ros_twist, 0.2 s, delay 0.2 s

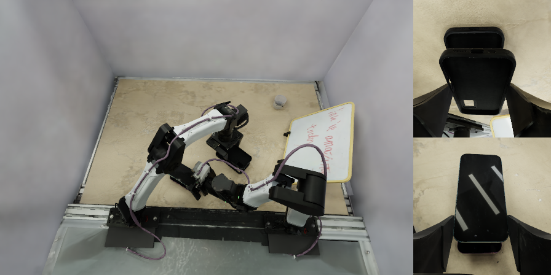R 152 80 56, 47 82 -32, 87 -50 1, 72. L 291 -74 55, 3 -3 -100, 78 -63 4, 75. Camera -126 7 910, 49 3 -87, 4 -100 -1

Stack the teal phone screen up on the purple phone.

right_twist: {linear: {x: 0.000, y: 0.000, z: 0.000}, angular: {x: 0.00, y: 0.00, z: 0.00}}
right_gripper: {position: 0.031}
left_twist: {linear: {x: 0.000, y: 0.000, z: 0.000}, angular: {x: 0.00, y: 0.00, z: 0.00}}
left_gripper: {position: 0.034}
